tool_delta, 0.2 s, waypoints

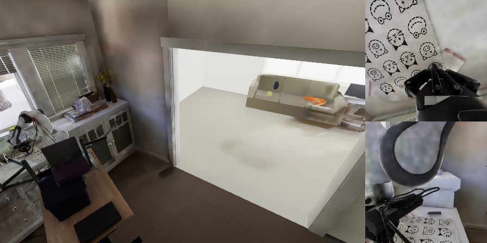R -1923 1448 1612, 3 100 0, -79 2 -62, 2. Camera 1477, 0 52 85, 100 0 0

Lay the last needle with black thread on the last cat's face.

R491507510498498500498
